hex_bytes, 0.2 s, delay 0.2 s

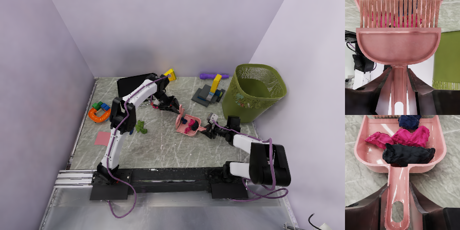R 203 807 384, -78 43 45, 49 -3 87, 26. L 49 730 469, 57 77 -27, 43 0 90, 22. Camera 858, 2 86 52, 100 -2 0

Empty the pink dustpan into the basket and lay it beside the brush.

800800800800800800FFF73280085C7EA806803FFF
